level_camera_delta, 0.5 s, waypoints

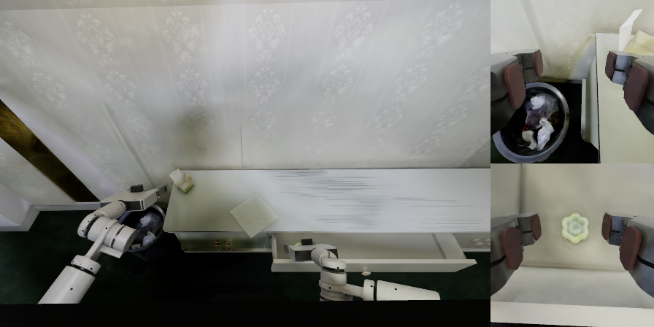R 227 1083 377, 0 90 43, 100 0 1, 101. L -444 901 588, -2 69 72, 100 1 2, 102. Base. Camera 983, -2 78 63, 100 2 0

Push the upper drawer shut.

R507403459500500500499 L500500500 B500500501
